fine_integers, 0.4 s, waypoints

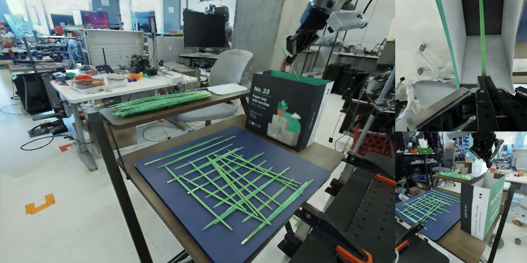R 643 -247 284, 40 -17 -90, 12 98 -13, 5. Camera 290 437 361, 68 -57 -46, -62 -78 4
64276,-24704,28437,1209,27136,-2102,522

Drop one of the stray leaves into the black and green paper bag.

63729,-24457,28523,1103,27166,-1983,16
